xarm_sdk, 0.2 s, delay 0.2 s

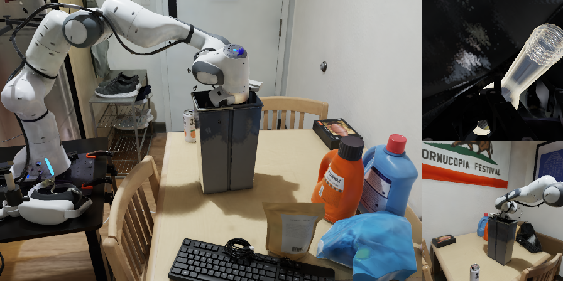R 700 -180 208, 14 27 -95, 79 -61 -6, 42. Camera 356 -1301 850, 19 84 -50, 98 -22 -1
arm.set_servo_cartesian([699.9, -179.8, 208.1, -176.3, -17.4, 51.0])
arm.set_gripper_position(411)

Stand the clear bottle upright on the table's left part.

arm.set_servo_cartesian([698.3, -177.1, 210.2, -176.8, -17.5, 51.8])
arm.set_gripper_position(25)
